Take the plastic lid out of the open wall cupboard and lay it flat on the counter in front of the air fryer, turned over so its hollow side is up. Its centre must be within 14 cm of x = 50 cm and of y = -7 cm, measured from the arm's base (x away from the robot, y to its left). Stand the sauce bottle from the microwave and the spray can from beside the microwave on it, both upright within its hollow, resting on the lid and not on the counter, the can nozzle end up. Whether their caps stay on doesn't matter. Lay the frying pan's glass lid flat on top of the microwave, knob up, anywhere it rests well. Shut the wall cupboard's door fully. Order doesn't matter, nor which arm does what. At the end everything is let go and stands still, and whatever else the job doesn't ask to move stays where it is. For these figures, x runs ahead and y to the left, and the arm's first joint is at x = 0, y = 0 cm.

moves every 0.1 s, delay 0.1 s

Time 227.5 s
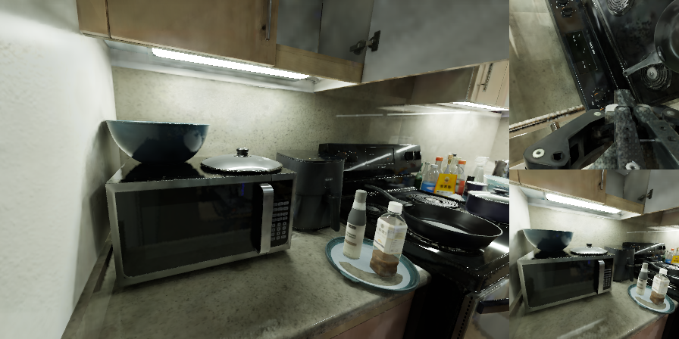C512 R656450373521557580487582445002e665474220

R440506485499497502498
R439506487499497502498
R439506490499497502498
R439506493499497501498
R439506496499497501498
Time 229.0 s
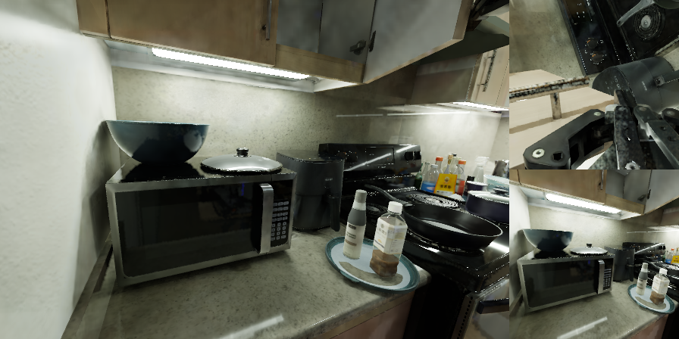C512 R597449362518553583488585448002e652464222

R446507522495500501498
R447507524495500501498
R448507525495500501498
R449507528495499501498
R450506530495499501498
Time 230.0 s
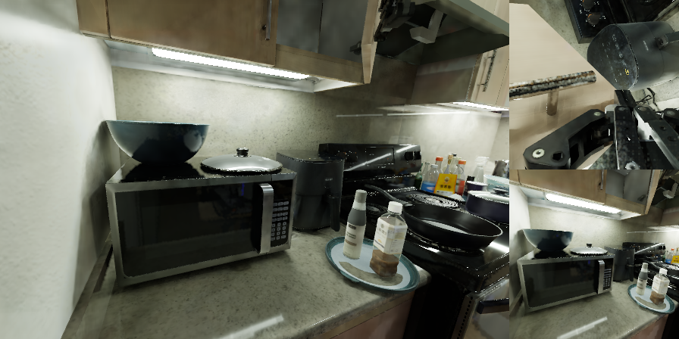C512 R565451375514556581491583444002e637449240

R452499535499495501498
R453498537499495501498
R454498540500495501498
R456497542500495500498
R456497543500495500498
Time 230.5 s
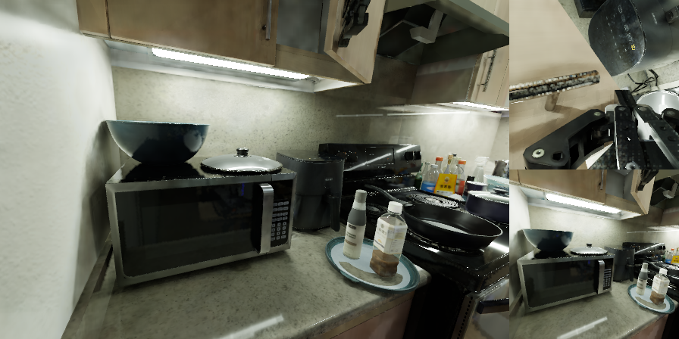C512 R548452386508557582495582443002e628444253

R458497545500494500498
R459497547500494500498
R461497548500494500498
R464497547500494499498
R468497544500494499498
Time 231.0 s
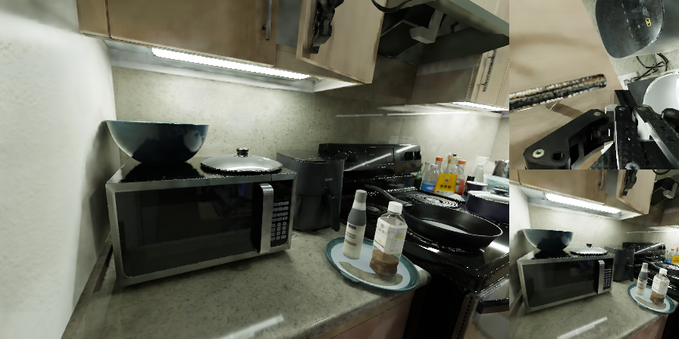C512 R536452398504557582496582443002e620443265

R473497539500494499498
R478497534500494499498
R482496529500495498498
R486496524500496498498
R488496520500496498498
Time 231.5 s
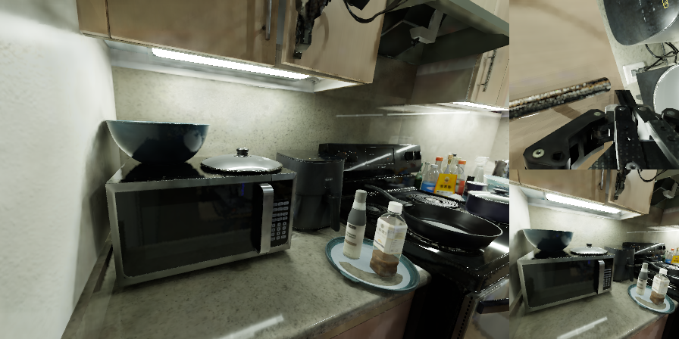C512 R528452409500558582498582442002e614443276

R490497518500496499498
R491497517500496499498
R492498516500496499498
R492498515500496498498
R493499515500496498498
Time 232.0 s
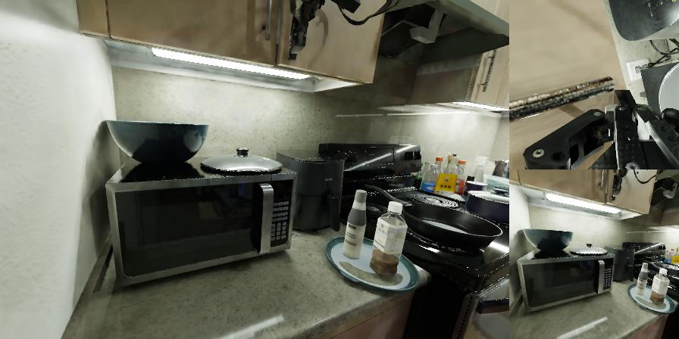C512 R526452412499558582499582442002e612444280

R494499513500497499498
R495499511500497499498
R496499509500497499498
R497499508500497499498
R497499507500497499498
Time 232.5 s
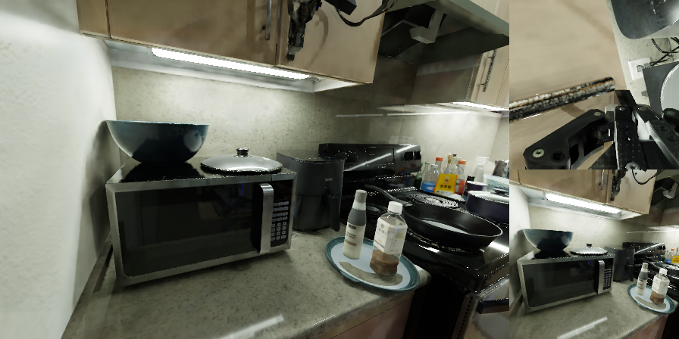C512 R525452414499558582499582442002e611444282

R497499507500497499498
R497499507
R497499507
R497499507
R497499507
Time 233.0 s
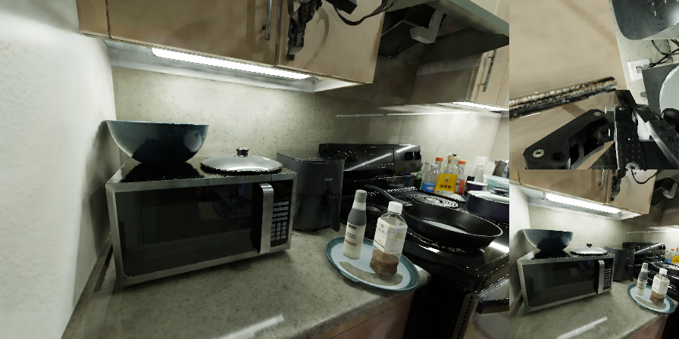C512 R525452414499558582502582442002e611444282

R497499507
R497499507
R497499507
R500488488500499501518
R502476469500499501518
R504463453501499501540
R507456440500500501540
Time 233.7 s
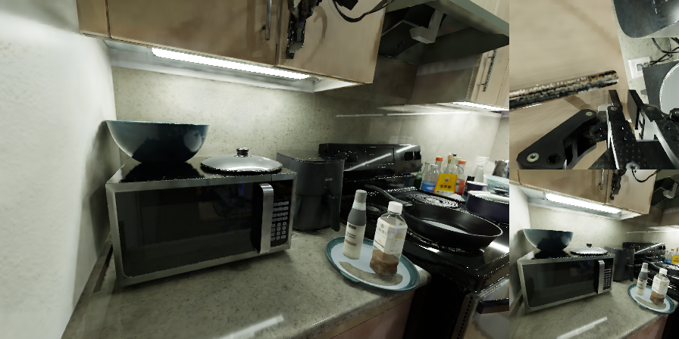C512 R524446411497556583502583444022e612444279

R511470447498501500540
R511485461497501499540
R510500477496502498540
R509509488496502498538
R507513491496502498529
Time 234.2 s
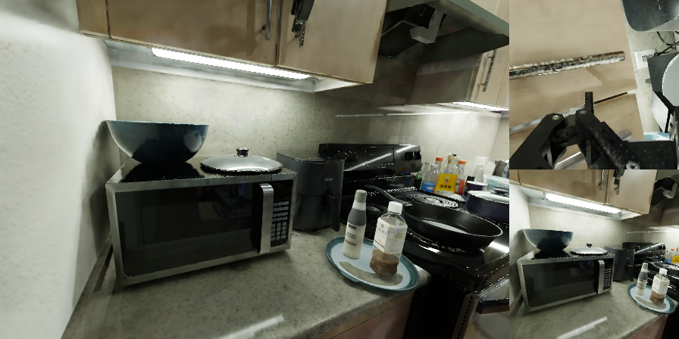C512 R525436400496554584502584446067e614443273

R506512491496502499520
R507510491496502499511
R505508491497501499500
R504504492
R504502493
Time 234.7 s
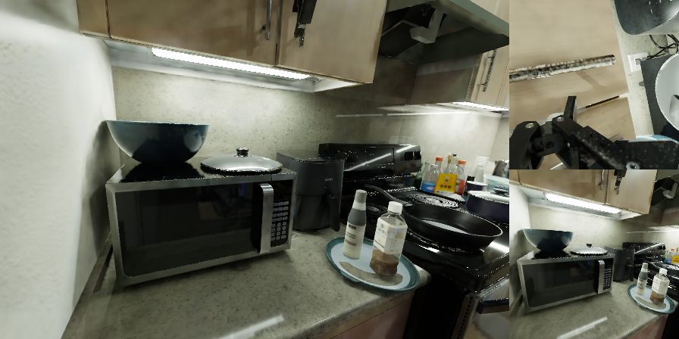C512 R525438399497557582502582443087e614443273

R505500496
R504499498
R502499500
R500500500
hold
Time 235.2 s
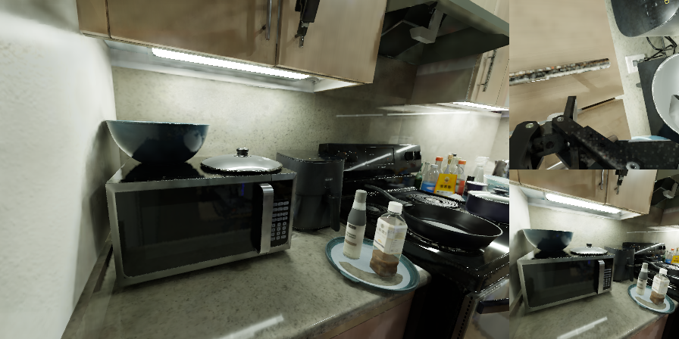C512 R527438397498557582502582443087e615443272

R498500501
hold
hold
R499499501
hold
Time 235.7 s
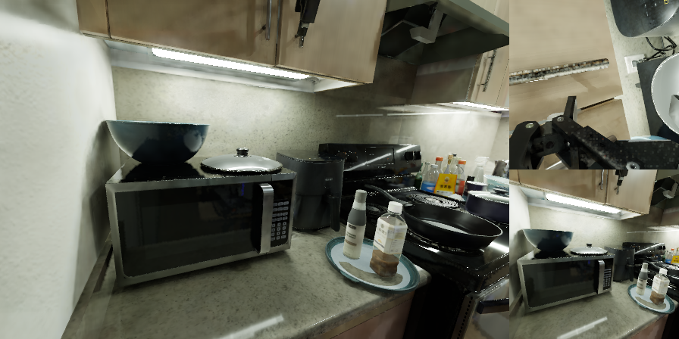C512 R527439397498557582502582443087e615443272

hold
R499499501
R499499501
R499499501
hold
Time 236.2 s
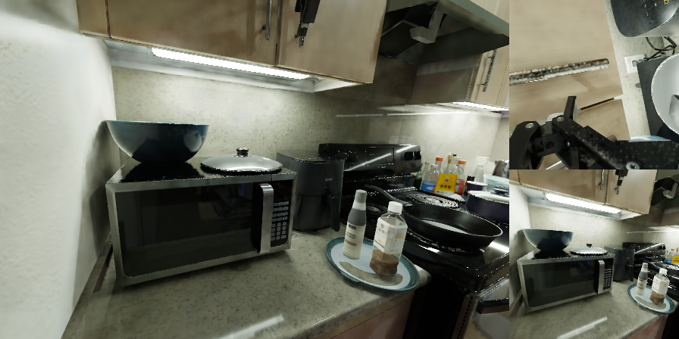C512 R527439397498557582502582443087e615443272

R499499501
hold
R499499501
hold
R499499501
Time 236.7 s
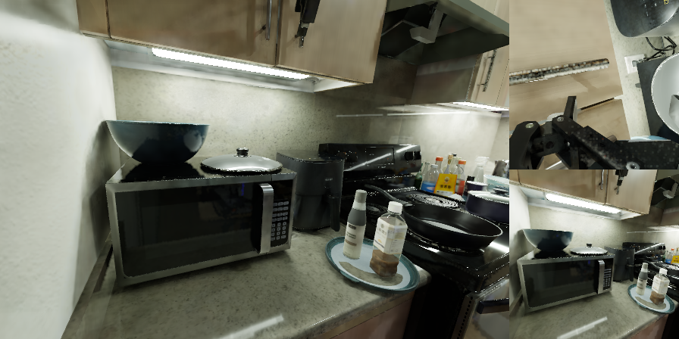C512 R527439397498557582502582443087e615443272

R499499501
R499499501
done
